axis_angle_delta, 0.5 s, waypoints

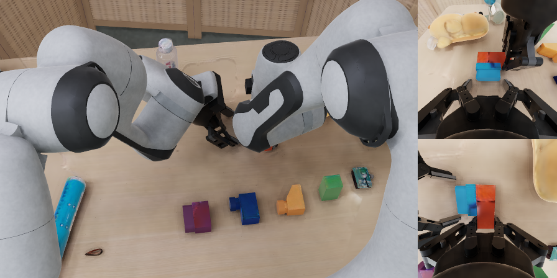R 490 -180 22, 1 0 -100, -3 -100 0, 34. L 544 -110 21, -1 -66 -75, -100 2 -1, 78. Camera -152 37 1078, 53 -7 -84, -13 -99 0

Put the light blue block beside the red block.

right position: 0.0 0.0 0.0; rotation: -0.39 0.02 -0.92 0.1; gripper: 0.0
left position: 0.0 -1.8 0.0; rotation: 0.88 0.44 -0.18 0.8
